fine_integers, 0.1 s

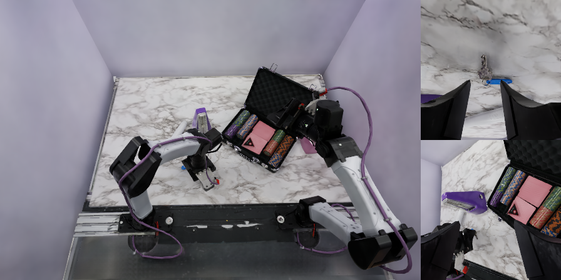R 288 -194 268, 83 35 -44, 0 -79 -62, 84. L 219 116 35, -8 1 -100, -51 86 5, 46. Camera -171 60 941, 50 -1 -87, -2 -100 0
28784,-19382,26844,-22291,4094,-11794,8420,21876,11588,3480,8146,-29531,-503,4552

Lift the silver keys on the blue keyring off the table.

28788,-19380,26855,-22287,4093,-11797,8420,21870,11465,2092,8361,-29451,-518,4558
